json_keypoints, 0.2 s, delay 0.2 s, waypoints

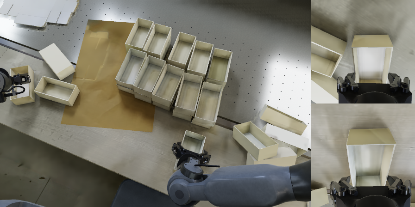R 407 -21 40, 61 3 -79, -5 100 0, 89. L 394 735 44, 40 29 -87, -59 81 0, 77. Camera 115 7 967, 39 16 -90, 38 -92 0
{"right": {"points": [334.5, -23.9, 135.6, 410.2, -75.1, 40.6, 404.6, 33.9, 40.1]}, "left": {"points": [346.4, 699.9, 148.6, 365.7, 774.0, 44.2, 422.4, 695.5, 44.0]}}

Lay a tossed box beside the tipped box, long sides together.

{"right": {"points": [329.3, -37.3, 185.8, 404.8, -88.3, 90.4, 399.2, 21.0, 90.3]}, "left": {"points": [344.4, 676.7, 208.1, 364.8, 749.9, 104.2, 420.1, 675.0, 104.0]}}
